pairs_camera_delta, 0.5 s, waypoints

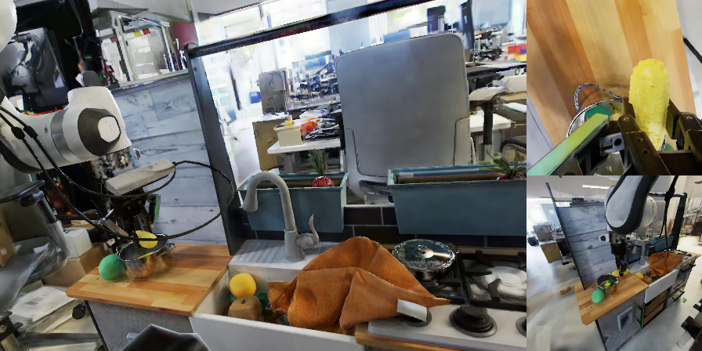R -278 147 739, 20 93 32, -61 37 -70, 31. Camera 424, -19 -94 -30

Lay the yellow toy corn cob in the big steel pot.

position x=-26 y=-3 z=+59 rotation rx=-2.5 ry=-4.8 rz=-1.0 grip=-31
